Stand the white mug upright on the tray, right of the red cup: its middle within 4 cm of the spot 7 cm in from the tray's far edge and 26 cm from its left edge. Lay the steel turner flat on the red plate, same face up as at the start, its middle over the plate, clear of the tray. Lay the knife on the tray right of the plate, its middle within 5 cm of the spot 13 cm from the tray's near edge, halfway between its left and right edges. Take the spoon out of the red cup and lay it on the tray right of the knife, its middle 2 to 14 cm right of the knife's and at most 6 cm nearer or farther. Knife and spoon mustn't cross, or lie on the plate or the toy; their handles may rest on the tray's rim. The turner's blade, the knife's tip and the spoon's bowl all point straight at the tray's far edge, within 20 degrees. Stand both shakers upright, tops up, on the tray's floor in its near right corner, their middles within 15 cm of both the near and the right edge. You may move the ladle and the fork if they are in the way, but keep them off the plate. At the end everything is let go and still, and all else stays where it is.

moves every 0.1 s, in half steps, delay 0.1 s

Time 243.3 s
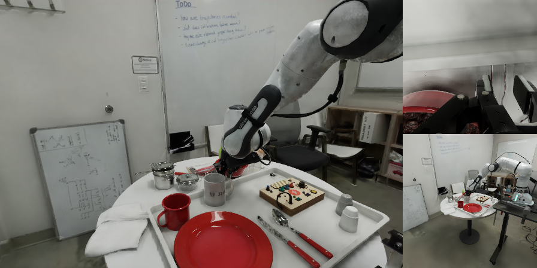C515 R530608446491596527407501464025e587481349

R502498495
R502498495
R502498495
R503498497
R501496497
R501496497
R500496500
R500496500
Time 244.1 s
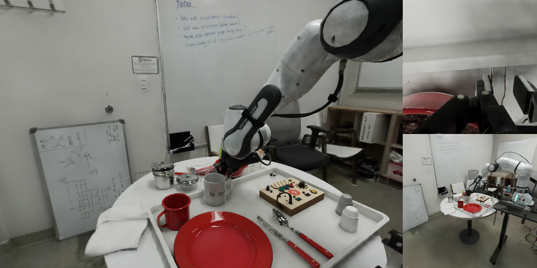C515 R530608446491596527407501464025e587480349

hold
hold
hold
hold
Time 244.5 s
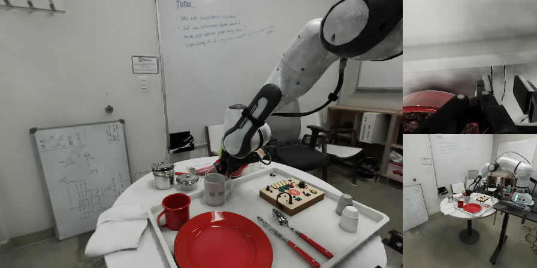C515 R530608446491596527407501464025e587480349

hold
R497508499
R496516500
R496522500
R496526500
R494526502
R495526504
R494524507
